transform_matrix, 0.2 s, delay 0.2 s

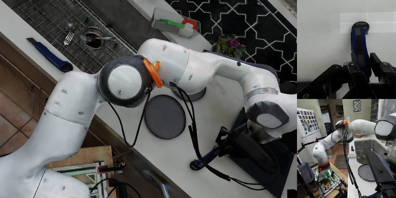R 597 57 107, -18 -22 -96, -70 72 -3, 28. Camera 1 0 856, 40 29 -87, 92 -12 38
matrix: -0.693 -0.697 -0.184 0.597 -0.663 0.717 -0.217 0.057 0.283 -0.029 -0.959 0.107; gripper: 0.028

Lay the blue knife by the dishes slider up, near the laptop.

matrix: -0.691 -0.714 -0.114 0.655 -0.705 0.700 -0.117 0.121 0.163 0.000 -0.987 0.089; gripper: 0.000
